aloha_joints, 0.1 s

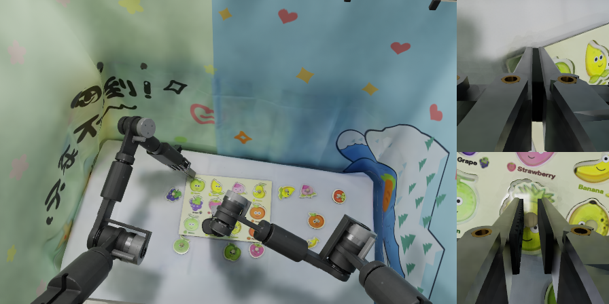R joints -43 109 29 -76 16 100 56, 433 88 49, 36 8 -93, 19 -98 -1, 11. L joints -131 -98 101 -64 -31 97 -4, 615 189 24, 0 -50 -87, -26 -84 48, 0. Camera -11 32 1316, 49 2 -87, 7 -100 1
[-2.295, -1.705, 1.758, -1.116, -0.539, 1.696, -0.076, 0.00, -0.752, 1.900, 0.504, -1.325, 0.278, 1.743, 0.976, 0.15]

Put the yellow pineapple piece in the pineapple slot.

[-2.295, -1.705, 1.758, -1.116, -0.539, 1.696, -0.076, 0.00, -0.735, 1.903, 0.500, -1.302, 0.299, 1.719, 0.945, 0.09]
